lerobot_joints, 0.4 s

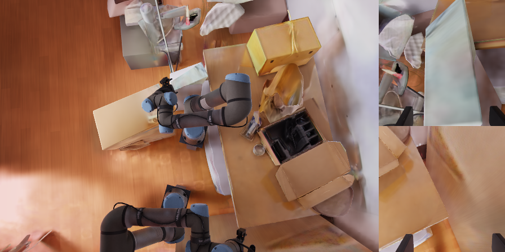R joints -74 -55 -111 -79 84 14, 372 -286 1218, 47 1 -88, 1 -100 0, 88. L joints 107 -60 -142 -100 53 178, -199 471 954, 26 70 -67, 56 -67 -48, 88. Camera 36 -20 2498, -5 17 -98, 97 26 0
{"right_j1.pos": -73.8, "right_j2.pos": -54.5, "right_j3.pos": -110.9, "right_j4.pos": -78.6, "right_j5.pos": 83.9, "right_j6.pos": 14.3, "right_grip.pos": 100, "left_j1.pos": 106.6, "left_j2.pos": -60.5, "left_j3.pos": -142.1, "left_j4.pos": -100.1, "left_j5.pos": 53.1, "left_j6.pos": 178.0, "left_grip.pos": 100}

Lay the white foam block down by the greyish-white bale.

{"right_j1.pos": -73.8, "right_j2.pos": -54.5, "right_j3.pos": -110.9, "right_j4.pos": -78.6, "right_j5.pos": 83.9, "right_j6.pos": 14.3, "right_grip.pos": 100, "left_j1.pos": 101.9, "left_j2.pos": -61.9, "left_j3.pos": -145.6, "left_j4.pos": -92.1, "left_j5.pos": 50.7, "left_j6.pos": 172.9, "left_grip.pos": 54}
